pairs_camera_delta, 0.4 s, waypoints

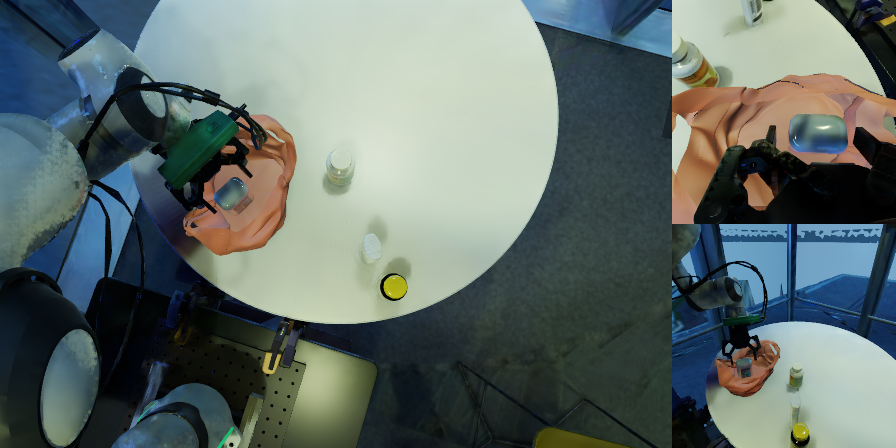R -192 -57 854, 41 52 75, -68 72 -13, 88. Camera 921, 0 -14 -99

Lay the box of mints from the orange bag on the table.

position x=+0 y=+8 z=+28 rotation rx=+0.5 ry=+1.0 rz=+1.1
